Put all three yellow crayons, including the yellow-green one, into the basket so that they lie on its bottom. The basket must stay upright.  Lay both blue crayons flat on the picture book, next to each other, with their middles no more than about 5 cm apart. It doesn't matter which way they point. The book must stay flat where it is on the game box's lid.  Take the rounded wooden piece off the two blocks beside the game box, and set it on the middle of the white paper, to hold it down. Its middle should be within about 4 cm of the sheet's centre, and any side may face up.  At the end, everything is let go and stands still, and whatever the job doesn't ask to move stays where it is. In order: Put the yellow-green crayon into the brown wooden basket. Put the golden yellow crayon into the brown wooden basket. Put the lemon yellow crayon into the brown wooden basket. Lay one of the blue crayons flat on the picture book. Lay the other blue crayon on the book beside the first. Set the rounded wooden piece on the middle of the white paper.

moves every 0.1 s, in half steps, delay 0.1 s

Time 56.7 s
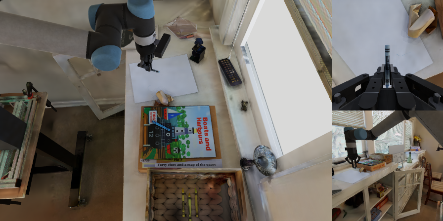C563 R481675385499600500463500407007

R556474293500518500493
R555486291500516500493
R555498291500516500493
R550510306500514500493
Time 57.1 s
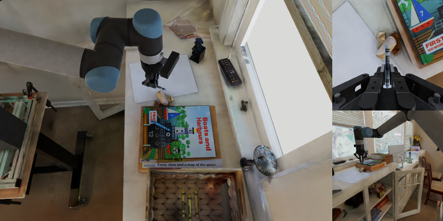C563 R488671360500600500456500410007

R547518320500512500493
R537536354501508502493
R528550386
R517556424
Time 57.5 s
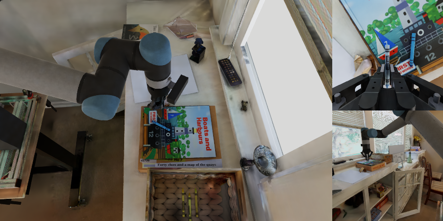C563 R493672340501600500452500412007

R509558453
R505548474
R501536487
R500528494
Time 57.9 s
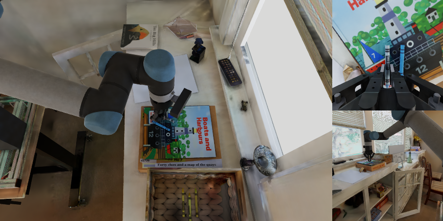C563 R495676335500600500452500412007

R499522496
R499520498
R497520499
R497518499
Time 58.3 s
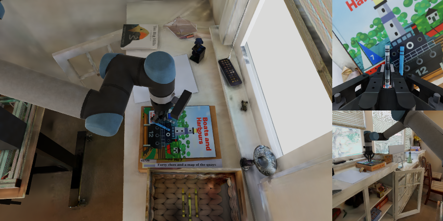C563 R495677335500600500452500412007

R497514499
R497508499
hold
hold
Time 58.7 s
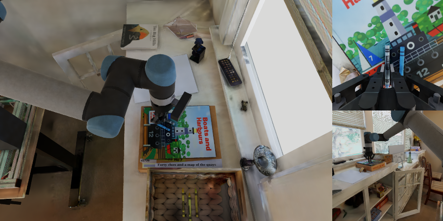C563 R494679334500600500452500413007

hold
hold
R500496500
R502496499
R502496499
R502496499
R502496499
R502496499
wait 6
R498500501500500500516
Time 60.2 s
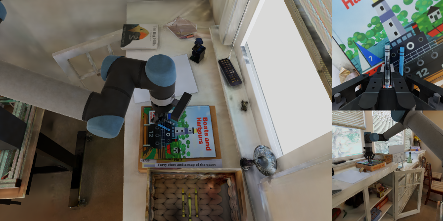C563 R494679334500600500452500413007

R498500501500500500516
R499486503500500500516
R499470503500500500516
R499456509500502500507
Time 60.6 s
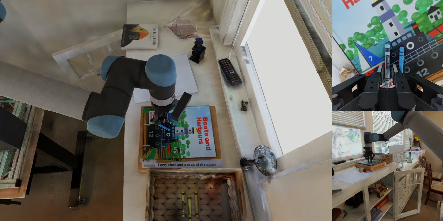C563 R494679334499600500452500413023

R500442515499504498500
R498440529499512498500
R499442541499518498500
R497452564499532498500
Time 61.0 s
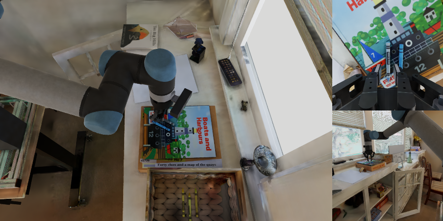C563 R494673336499600500449500414023

R496460581500544500500
R495474607500564500500
R493484628500580500500
R493496634500582500500
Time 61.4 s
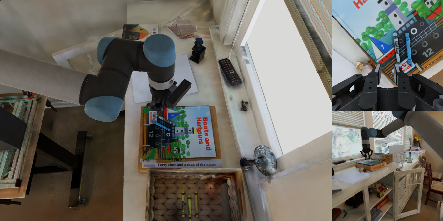C563 R494670346499600500432500426023

R492506637499580498500
R492512615499562498500
R494516593499546498500
R495512564500528500500
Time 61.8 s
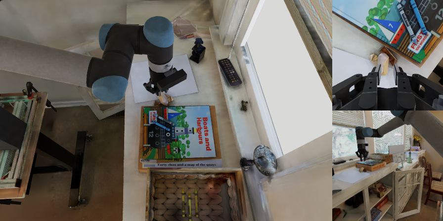C563 R493670361500600500413500451023

R497508540500516500500
R496506523500508500500
R497506514
R497506510
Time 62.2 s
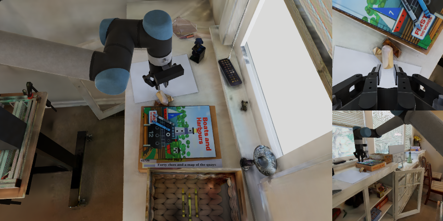C563 R493671365500600500410500457023

R498506507
R498504507
R500504504
hold
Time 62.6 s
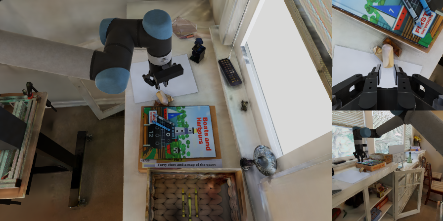C563 R492671366500600500410500457023

hold
hold
hold
hold
R499516498500498500526
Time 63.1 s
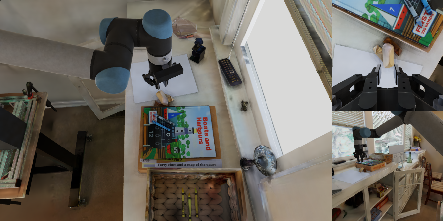C563 R492671366500600500410500457023

R499532498500498500526
R497562499500494500526
R496590500500490500525
R496598500500490500511
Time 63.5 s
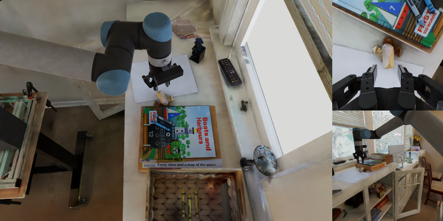C563 R492676366500600500410500456049

R496598500500490500500
R496582500500494500500
R498566501
R498544501
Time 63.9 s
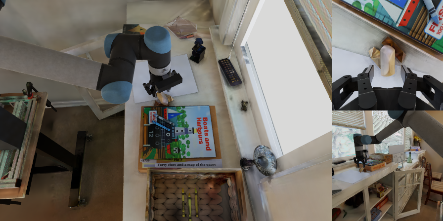C563 R492687366500600500412500452049

R500528500
R500516500
R500508500
R500504500
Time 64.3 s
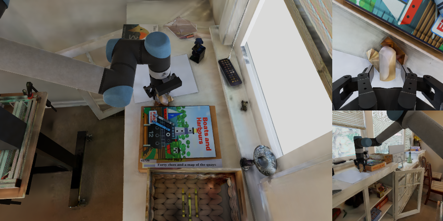C563 R492690366500600500412500452049

hold
hold
R500500500500500500460
R500498500500500500460
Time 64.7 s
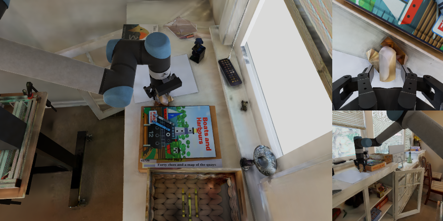C563 R492691366500600500412500452049

R500498500500500500460
hold
R500498500500500500466
R500498500500500500471
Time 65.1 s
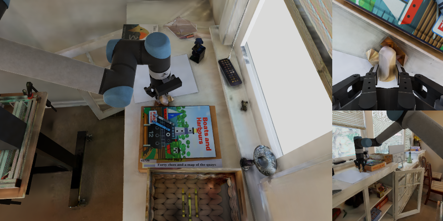C563 R492691366500600500412500452029

R500498500500500500471
R498486501500500500471
R499472503
R499460509
R500448517
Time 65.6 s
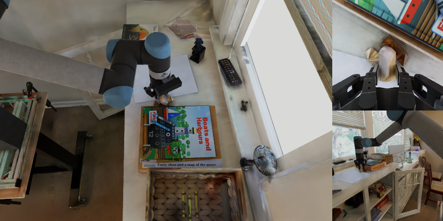C563 R491690366499600500412499452029

R504444531
R505446545
R504454565
R504464580
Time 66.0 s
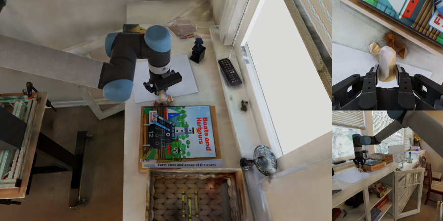C563 R491686370499600500412499452029

R504474602
R503482617
R503494617
R503504611
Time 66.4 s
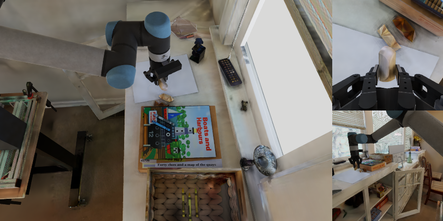C563 R491683382500600500412500452029

R503518594
R503528578
R503540557
R503550540
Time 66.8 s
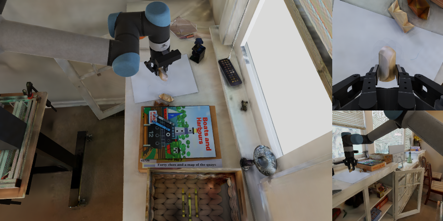C563 R491685393500600500412500452029

R503550525
R503546514
R503534507
R501524504
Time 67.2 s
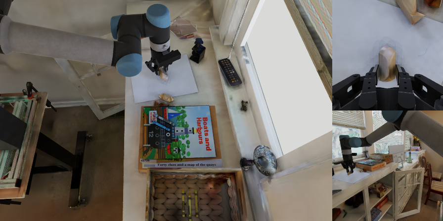C563 R492691396500600500412500452029

R501514502
R500508500
R500506500
R500504500
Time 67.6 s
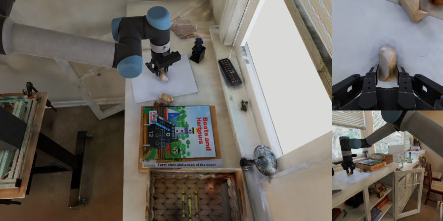C563 R492692396500600500412500452029

hold
hold
R500502500500500500531
R500500500500500500531
R500498500500500500531
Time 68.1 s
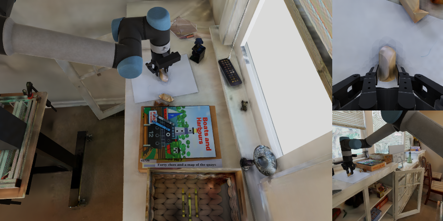C563 R492693396500600500412500452029

R500498500500500500531
R500484500500500500523
R500470500500500500509
R497446499
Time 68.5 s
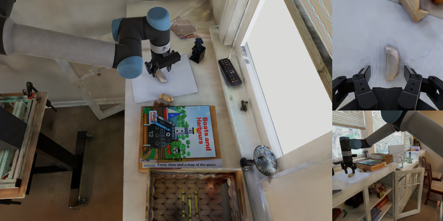C563 R491693396500600500412500452060

R496420500
R490402497
R488392496
R480392493
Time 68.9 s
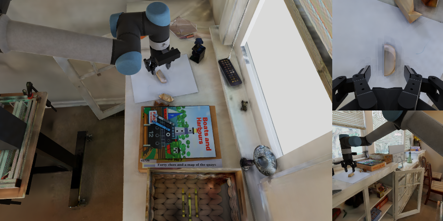C563 R490686396499600500412499452060

R473392491
R465396488
R458400487
R460414486
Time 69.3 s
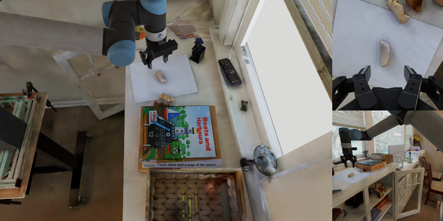C563 R487675396499600500412499452060

R462426485
R473446487
R483460490
R491472493
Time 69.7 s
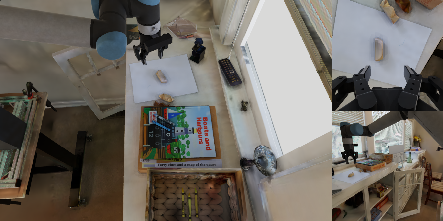C563 R482668395499600500412499452060

R495480493
R498484494
R500484494
R500486496
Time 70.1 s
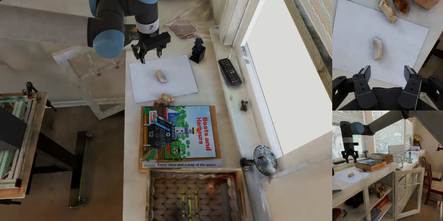C563 R482667394500600500412500452060

R500490496
R501494497
hold
hold
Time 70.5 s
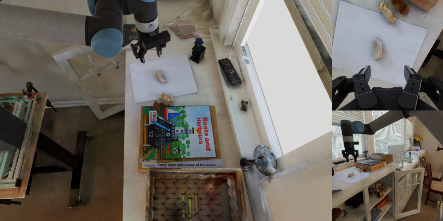C563 R482665394500600500412500452060

hold
hold
hold
hold
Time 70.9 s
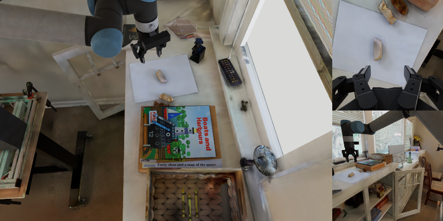C563 R482665394500600500412500452060

hold
hold
hold
hold
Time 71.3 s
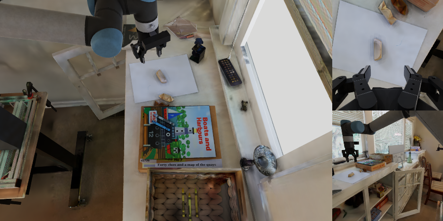C563 R482665394500600500412500452060

hold
hold
hold
hold
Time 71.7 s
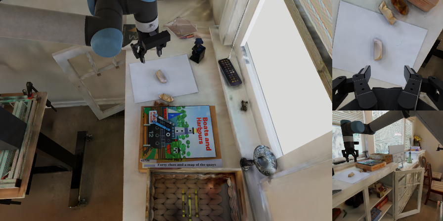C563 R482665394500600500412500452060

done
